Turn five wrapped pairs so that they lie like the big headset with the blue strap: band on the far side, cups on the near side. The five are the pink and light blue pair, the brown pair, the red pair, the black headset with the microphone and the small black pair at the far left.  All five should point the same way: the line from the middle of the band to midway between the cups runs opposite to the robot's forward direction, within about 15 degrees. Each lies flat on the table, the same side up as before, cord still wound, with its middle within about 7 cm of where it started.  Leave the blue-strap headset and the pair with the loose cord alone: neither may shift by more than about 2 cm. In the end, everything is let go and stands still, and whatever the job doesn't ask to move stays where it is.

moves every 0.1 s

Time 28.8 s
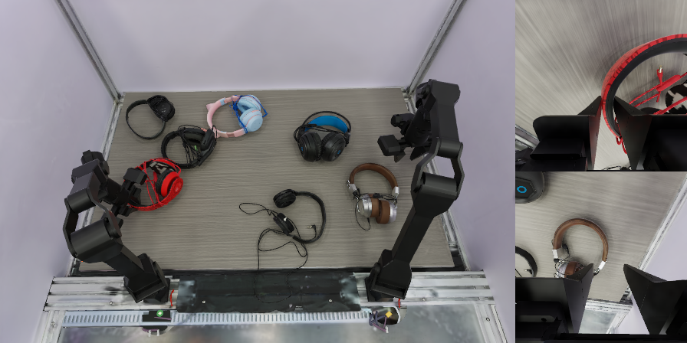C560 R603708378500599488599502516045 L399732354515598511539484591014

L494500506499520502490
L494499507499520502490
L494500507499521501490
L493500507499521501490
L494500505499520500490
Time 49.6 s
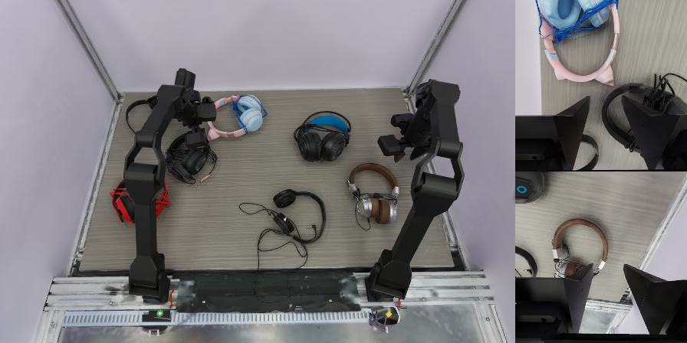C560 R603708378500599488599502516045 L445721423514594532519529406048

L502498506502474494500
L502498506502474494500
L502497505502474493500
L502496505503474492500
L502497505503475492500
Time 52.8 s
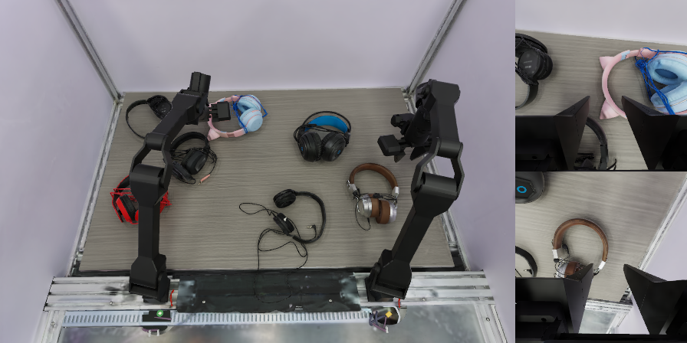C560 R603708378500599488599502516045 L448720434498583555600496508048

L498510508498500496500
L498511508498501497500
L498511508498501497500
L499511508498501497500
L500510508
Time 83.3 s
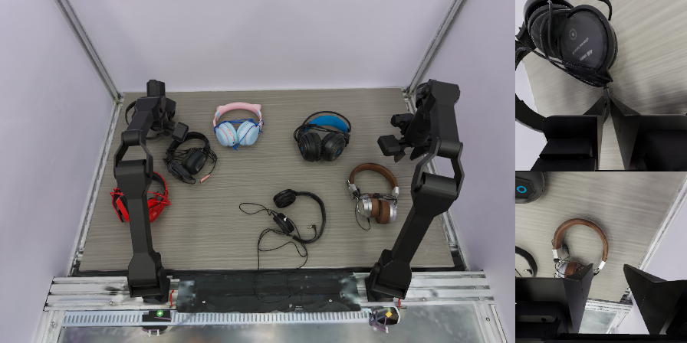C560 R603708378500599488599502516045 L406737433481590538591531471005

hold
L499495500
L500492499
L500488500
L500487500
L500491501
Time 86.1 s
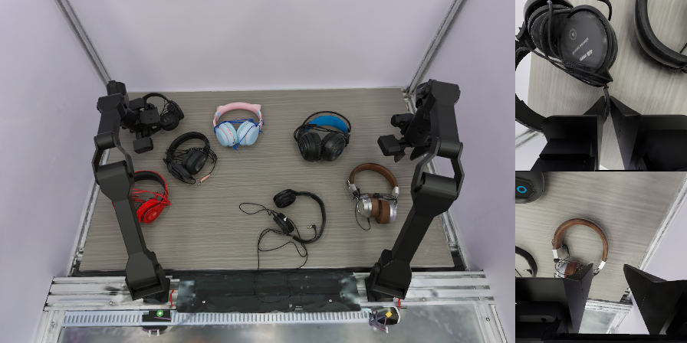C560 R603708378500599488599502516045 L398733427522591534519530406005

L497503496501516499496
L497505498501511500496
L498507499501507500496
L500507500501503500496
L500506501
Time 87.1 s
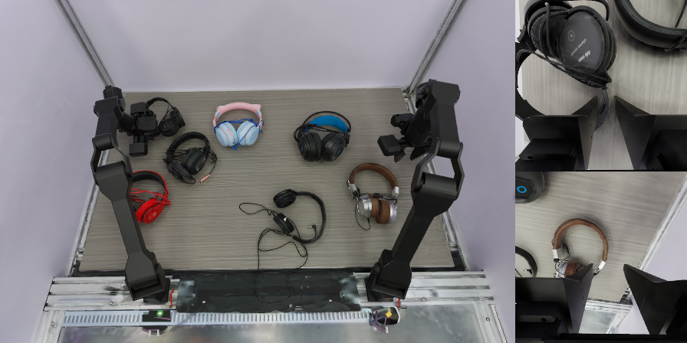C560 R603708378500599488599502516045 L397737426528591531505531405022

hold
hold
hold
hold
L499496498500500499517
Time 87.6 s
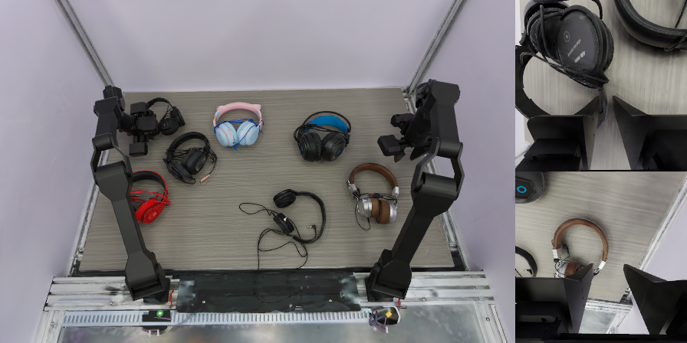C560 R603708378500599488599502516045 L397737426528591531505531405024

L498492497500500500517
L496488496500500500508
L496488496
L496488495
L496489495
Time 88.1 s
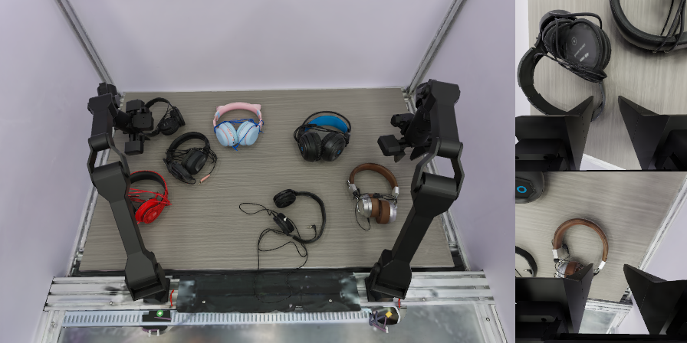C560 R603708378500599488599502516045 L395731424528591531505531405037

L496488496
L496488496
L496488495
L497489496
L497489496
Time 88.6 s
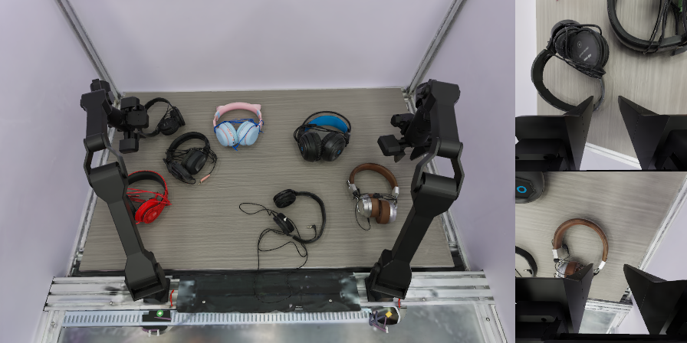C560 R603708378500599488599502516045 L394726422528591531505531405037

L496489496
L496489495
L496488495
L498493498
L499497500
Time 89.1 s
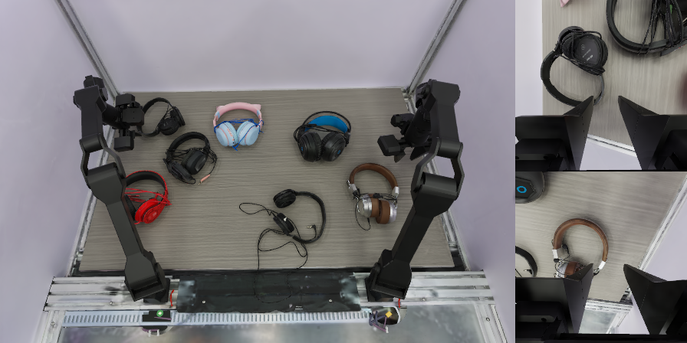C560 R603708378500599488599502516045 L392721421528591532505531405037

hold
hold
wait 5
L501501500500500502500
L503502500499500506500
L506503501499501512500
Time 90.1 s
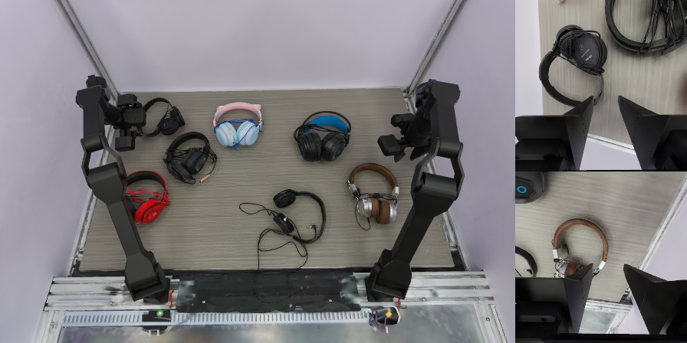C560 R603708378500599488599502516045 L393721421524592531503531405037

L509502501500501518500
L510501500501500522500
L512497500503499524500
L512495497504498524500
L511492495506497524500
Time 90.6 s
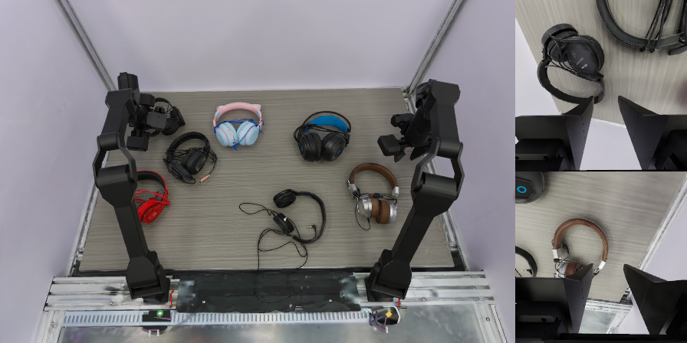C560 R603708378500599488599502516045 L399720420488593535490534406037

L511490494506498522500
L509489493506497518500
L507490493506497514500
L504495495504498508500
L501497497501499504500
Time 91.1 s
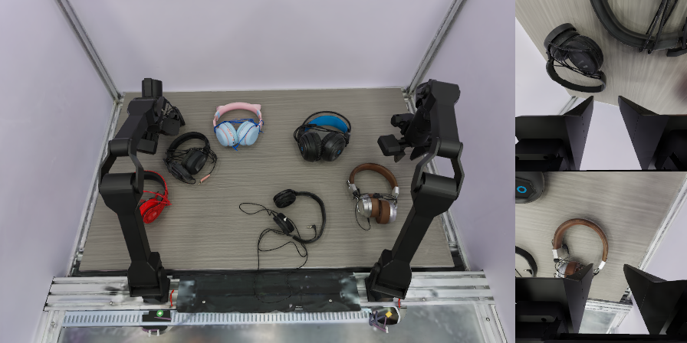C560 R603708378500599488599502516045 L402716418464584542483538409037

hold
hold
hold
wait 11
L497505502
L493509504
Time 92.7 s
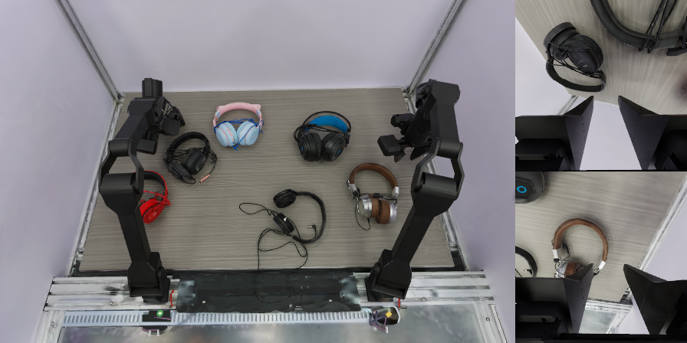C560 R603708378500599488599502516045 L401716418464583541483538409037

L493511506
L493512506
L494512506
L494512506
L495512506
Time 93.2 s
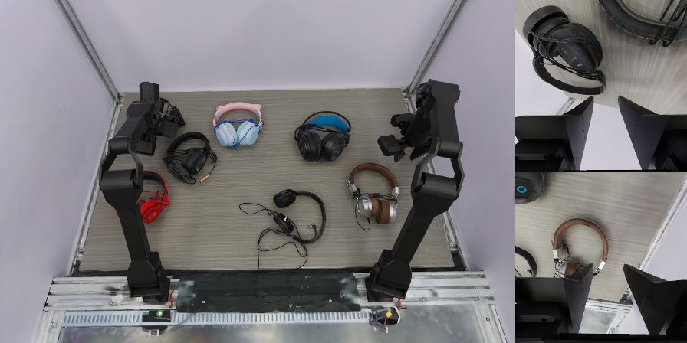C560 R603708378500599488599502516045 L398722420464584541484538409037

L496511507
L495511507
L495511507
L495512507
L495512507
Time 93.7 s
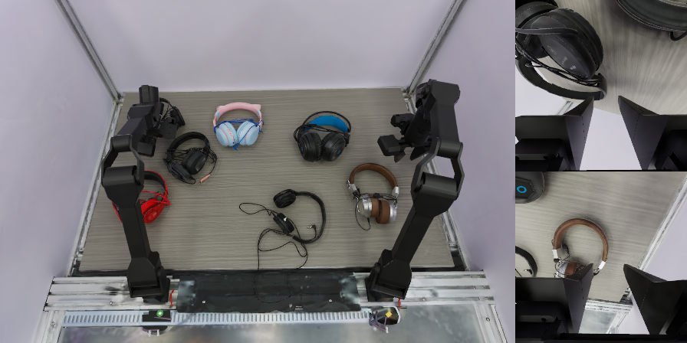C560 R603708378500599488599502516045 L395728423464584541484538409037

L497507504
L497507504
L496507505
L497507505
L497506504
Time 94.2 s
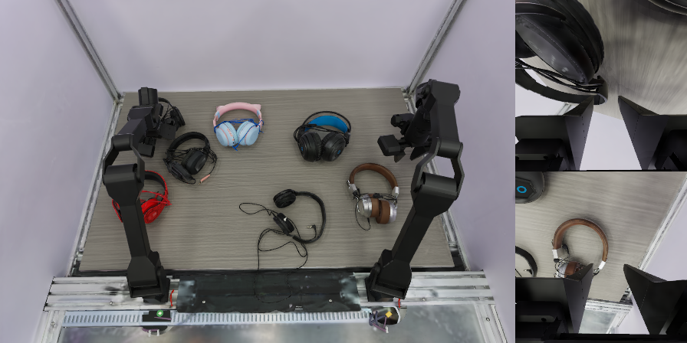C560 R603708378500599488599502516045 L394732425464584541484538409037

L498507505
L497507505
L498504503
L498504502
L499505503
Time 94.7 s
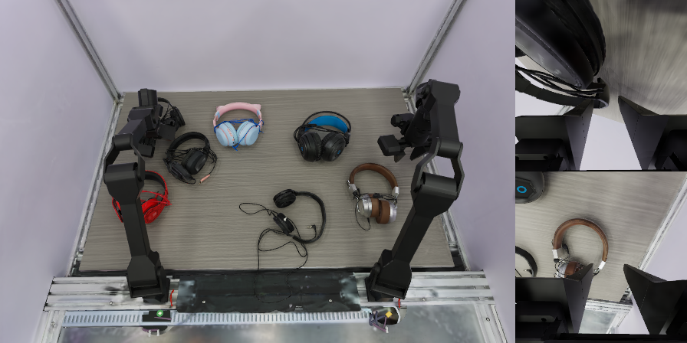C560 R603708378500599488599502516045 L393735427464584541484538409037

L498504503
L498502502
L499503502
L500503501500501500463
L500501501500501500463
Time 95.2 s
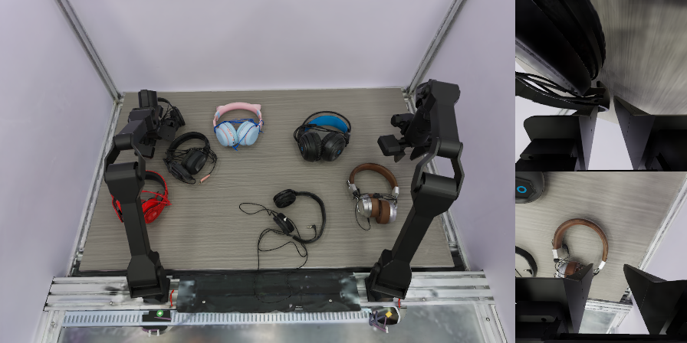C560 R603708378500599488599502516045 L392736427464584541483538409014

L500500501501500500477
L500499501501500500495
hold
hold
L500496500
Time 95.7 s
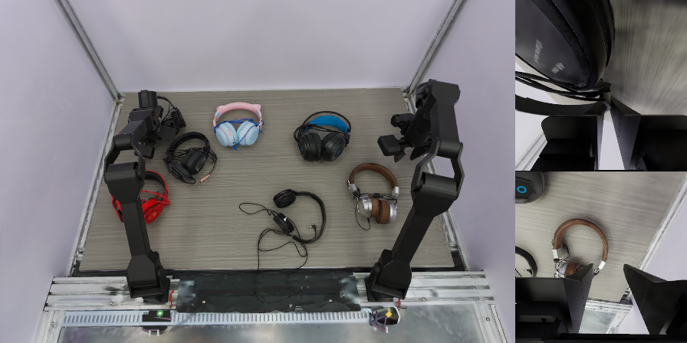C560 R603708378500599488599502516045 L392737427464584541483538409005

L500493500
L501488501
L500485501
L500490500
L500496501
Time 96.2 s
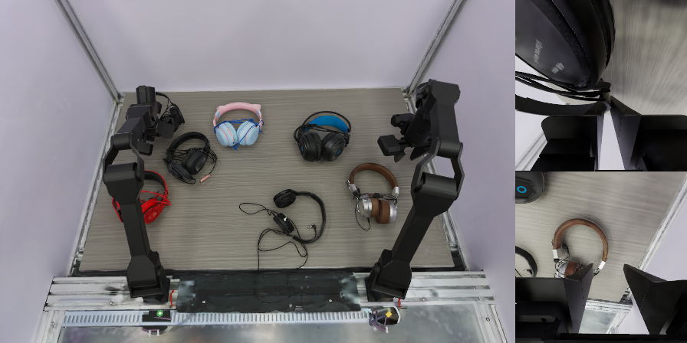C560 R603708378500599488599502516045 L392732427464583542483538409005

hold
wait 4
L496499504499507500496
L493500508498514500496
L491499511499518500496
L491499511499518500496
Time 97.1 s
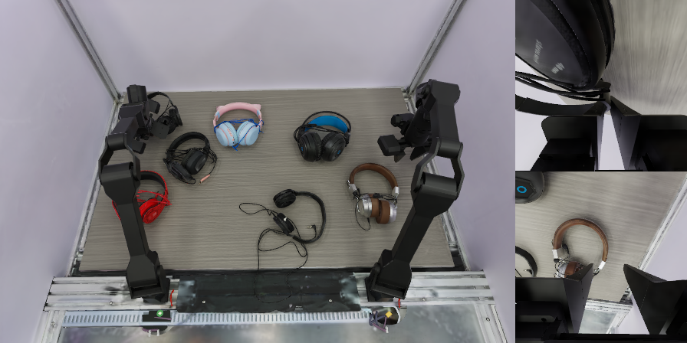C560 R603708378500599488599502516045 L389732431473585546467537413005

L492498511500518501496
L492498511500519501496
L493499510500519501496
L494499509500519501496
L495499507500518501496
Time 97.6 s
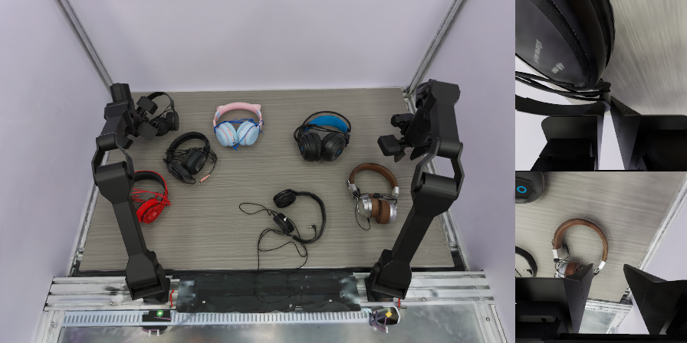C560 R603708378500599488599502516045 L385732436489585552441536428005

L497500506500519501496
L498499505500520501496
L498498505500520501496
L499500503500519501496
L500500502500519501496
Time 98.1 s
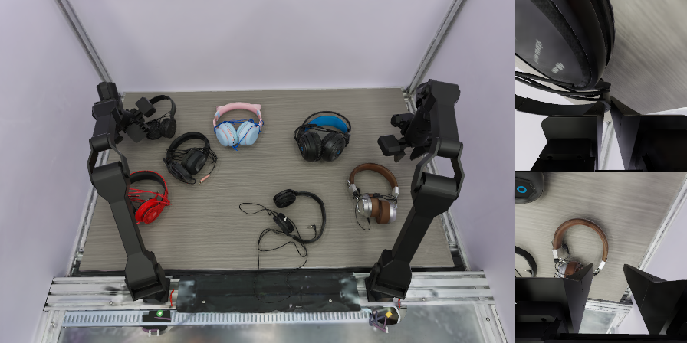C560 R603708378500599488599502516045 L384732438506585553421536451005

L501501502500518501496
L501502502501517500496
L500505502501512500496
L500509501501507500496
L500508500500503500496
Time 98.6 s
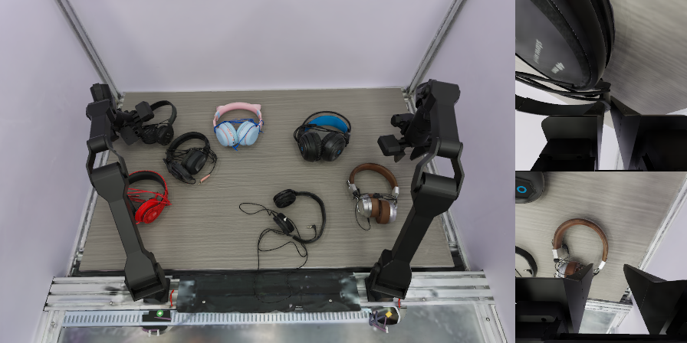C560 R603708378500599488599502516045 L384735439518584551412537469005

L501506500
L500505501
L501503501
L500502500500500500516
L499499500501500500516
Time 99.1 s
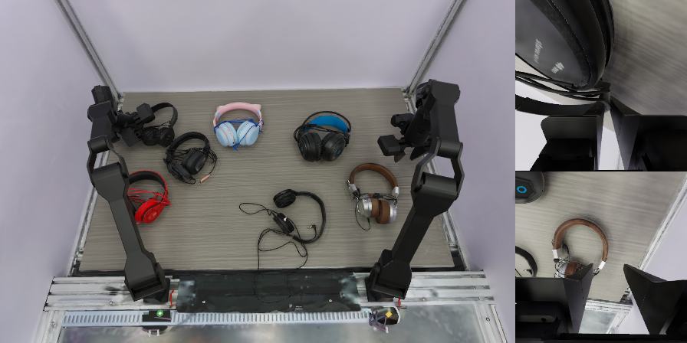C560 R603708378500599488599502516045 L384737439518584551412537470015

L500500499500500500514
L501500500
hold
hold
hold
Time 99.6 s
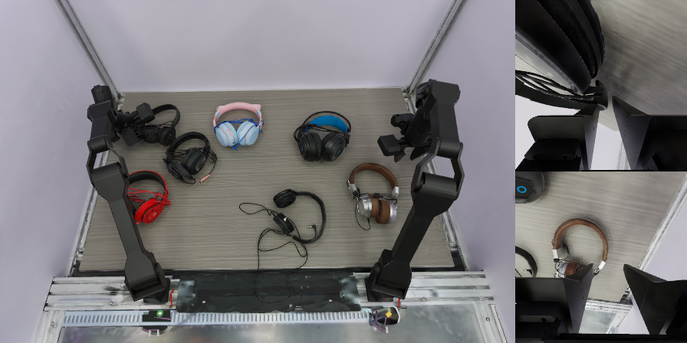C560 R603708378500599488599502516045 L384736439518584552412538471019

L499496497500500500519
L498491493500500500519
L497488492500500500508
L498488492
L497488492
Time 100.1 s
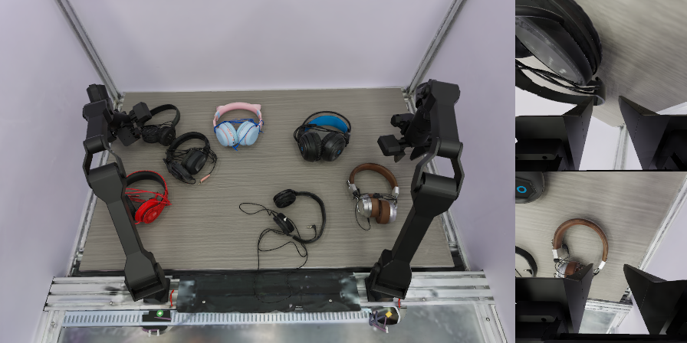C560 R603708378500599488599502516045 L383732436518584551412537470038

L497488492
L498487492501500500500
L498488492
L498487493502500501500
L497488493
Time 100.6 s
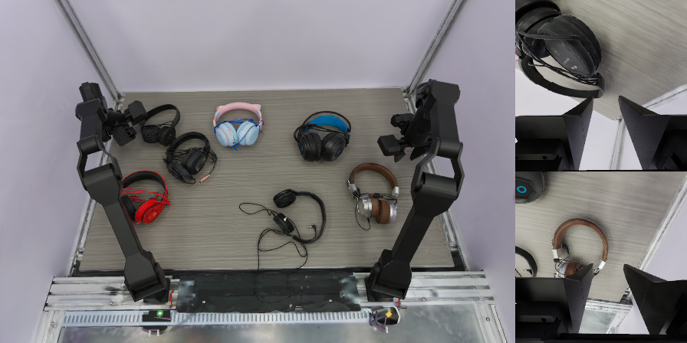C560 R603708378500599488599502516045 L382726432518583553412537471038

L498488493502500500500
L497488492
L498488492502500500500
L498488492
L498488493502500501500
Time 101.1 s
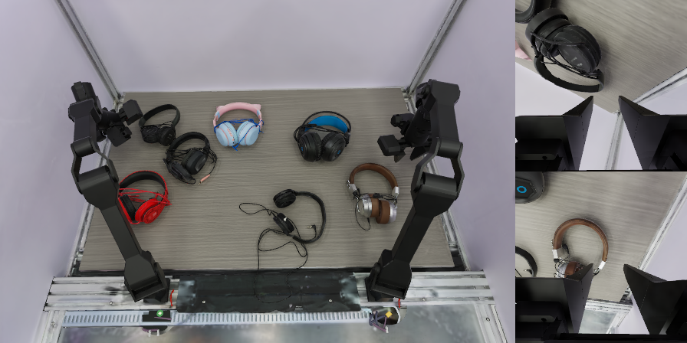C560 R603708378500599488599502516045 L380720429517582555412538471038

L497488493
L497488492502499500500
L498487492
L497488492502499501500
L498487493
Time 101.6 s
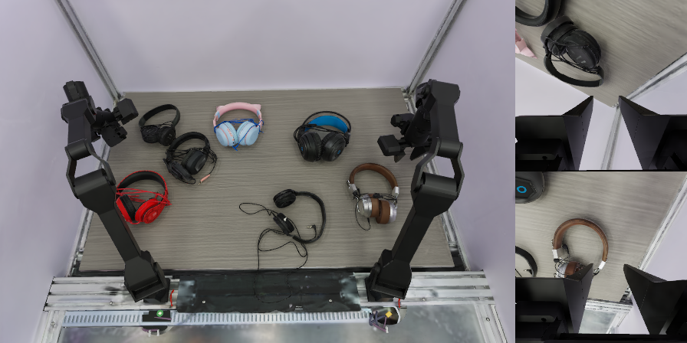C560 R603708378500599488599502516045 L379713425516580558412538472038

L498489492502500500500
L498487493
L498493495
L499496498
hold
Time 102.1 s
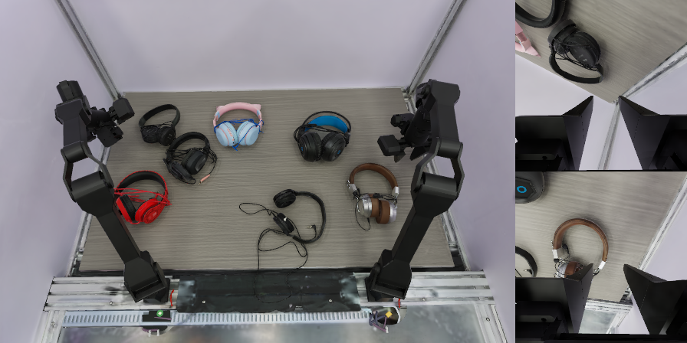C560 R603708378500599488599502516045 L378710423516579559412538472038

hold
L505497499
L517489496500497500500
L532477490498494499500
L546469484497492498500
L554465475497490498500
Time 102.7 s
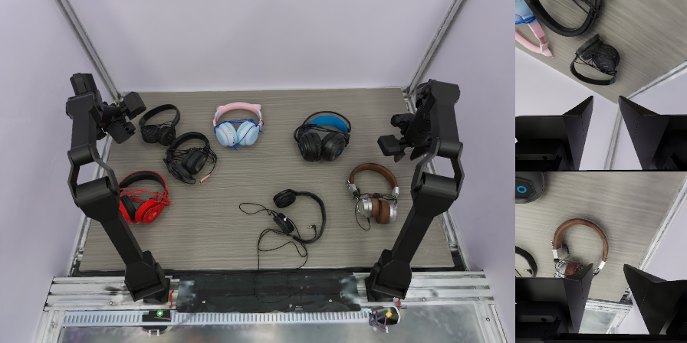C560 R603708378500599488599502516045 L392700418512581558415538465038

L557465466498488498500
L556467460499488497500
L550470456500488497500
L542476456500489497500
L533481460501490498500
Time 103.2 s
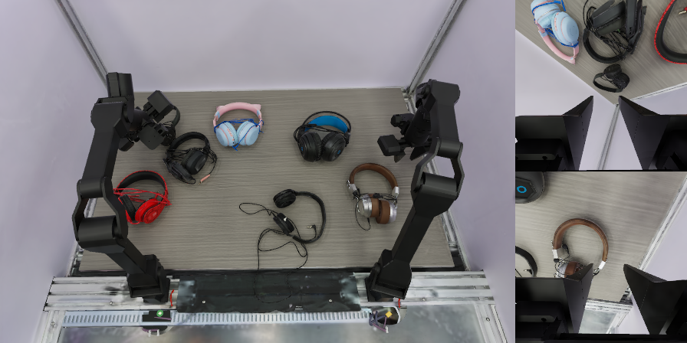C560 R603708378500599488599502516045 L417684398503581559425540448038

L522487468501492498500
L512493480501495499500
L504498491
L500500497
hold
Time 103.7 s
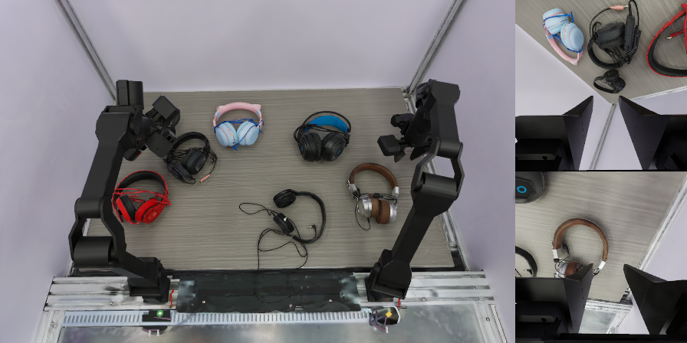C560 R603708378500599488599502516045 L422681391500580560428542444038

hold
hold
hold
hold
hold
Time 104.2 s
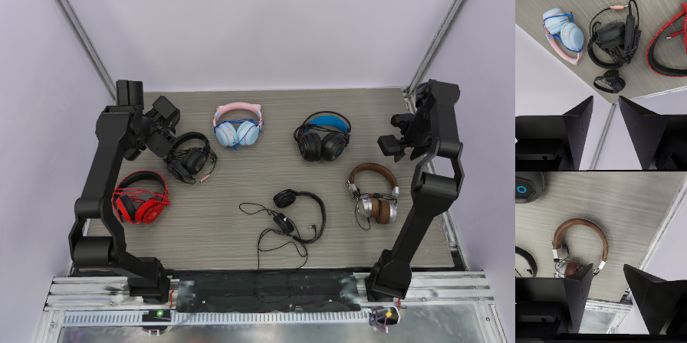C560 R603708378500599488599502516045 L422681391500580560428542444038

hold
hold
hold
hold
hold
